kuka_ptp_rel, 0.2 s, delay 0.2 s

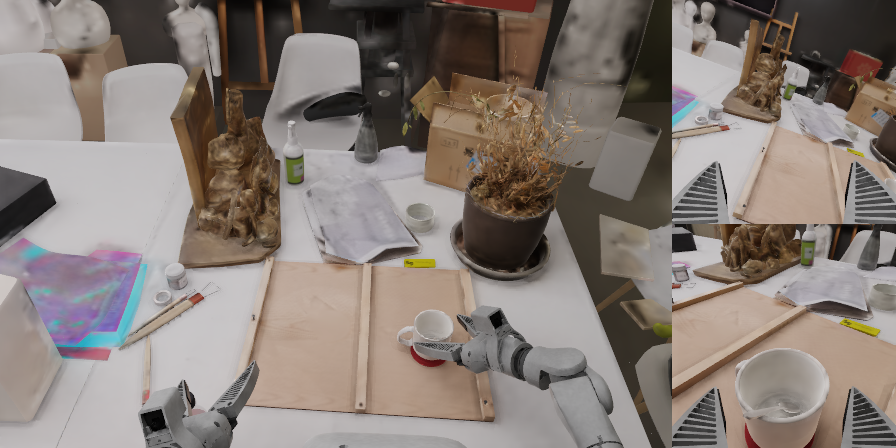R joints -67 -27 -5 -92 8 -28 38, 631 -171 86, 67 53 -52, 62 -78 1, 119. L joints 140 -18 -9 -168 -17 32 -12, 362 245 283, 94 -4 -34, 9 -94 33, 119. Camera -173 28 1082, 76 3 -65, 4 -100 0

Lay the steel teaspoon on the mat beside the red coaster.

R: PTP_REL {A1 -2.85, A2 3.06, A3 1.28, A4 -11.87, A5 -0.09, A6 -13.39, A7 -7.50}
R: GRIP(119.7)
L: GRIP(118.9)
